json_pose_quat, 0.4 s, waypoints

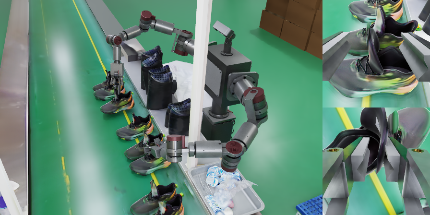R 534 -380 170, 15 28 -95, 90 -44 1, 15. L 492 247 196, -1 -87 -50, -100 -2 6, 59. Camera 874 1405 1267, -29 -77 -56, -94 35 0
{"right": {"position": [0.534, -0.380, 0.170], "rotation": [0.080, -0.838, -0.521, -0.139], "gripper": 0.015}, "left": {"position": [0.492, 0.247, 0.196], "rotation": [0.371, 0.630, -0.592, 0.339], "gripper": 0.059}}

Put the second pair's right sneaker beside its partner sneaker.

{"right": {"position": [0.501, -0.275, 0.168], "rotation": [0.073, -0.850, -0.498, -0.155], "gripper": 0.000}, "left": {"gripper": 0.060}}
